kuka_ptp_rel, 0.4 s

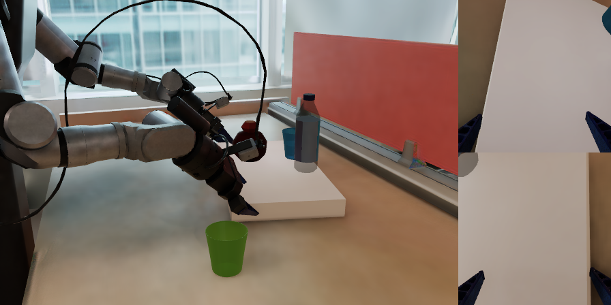R joints -22 -28 14 -85 -33 40 -63, 532 -209 46, 75 23 -62, -4 -92 -39, 103. L joints -47 27 -16 -42 68 32 103, 619 195 46, 70 -35 -62, -12 -92 38, 103. Camera 195 -1119 467, 29 91 -31, 95 -30 -1

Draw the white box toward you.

R: PTP_REL {A1 4.20, A2 0.44, A3 -0.34, A4 -6.21, A5 2.87, A6 2.57, A7 2.32}
L: PTP_REL {A1 0.28, A2 0.71, A3 0.00, A4 -0.59, A5 0.93, A6 1.67, A7 0.99}
